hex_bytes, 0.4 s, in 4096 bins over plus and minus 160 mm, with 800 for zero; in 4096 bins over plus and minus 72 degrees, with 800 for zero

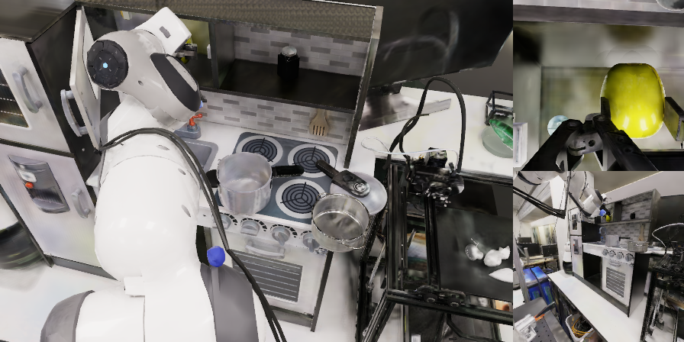R -176 507 845, 11 45 89, -99 -1 13, 51. Camera 1294, 0 73 69, 100 0 0

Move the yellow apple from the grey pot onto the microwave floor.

827800872800800800DE8
